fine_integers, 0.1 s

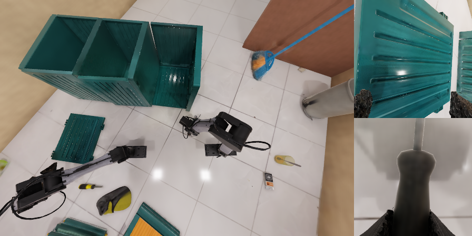R 156 -129 63, 8 -5 -100, -49 -87 1, 31. L -85 817 128, 76 33 -56, 61 -6 79, 69. Camera 27 -14 892, 27 0 -96, -2 -100 -1
15568,-12923,6331,30084,-7873,1354,3053,-8546,81710,12757,16517,18386,12008,6883

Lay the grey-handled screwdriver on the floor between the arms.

15555,-12640,7149,30145,-7929,1299,0,-8545,81709,12729,16534,18381,11998,6922
